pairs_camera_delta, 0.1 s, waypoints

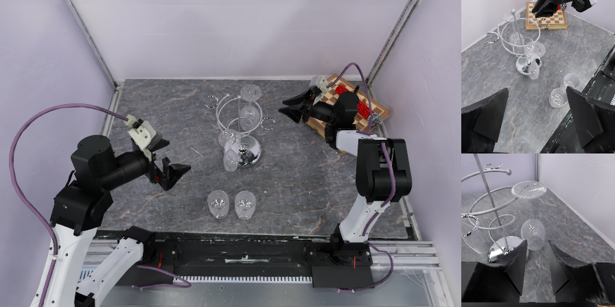R 180 -160 934, -91 -38 19, 42 -80 43, 33. L -136 2 692, 75 -42 52, 64 66 -39, 89. Camera 952, -3 -50 -87

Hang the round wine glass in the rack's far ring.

R: position x=-1 y=+3 z=+5 rotation rx=-0.6 ry=+0.1 rz=-0.4 grip=+1 | L: position x=+0 y=+0 z=-1 rotation rx=+0.0 ry=+0.3 rz=+0.2 grip=+1
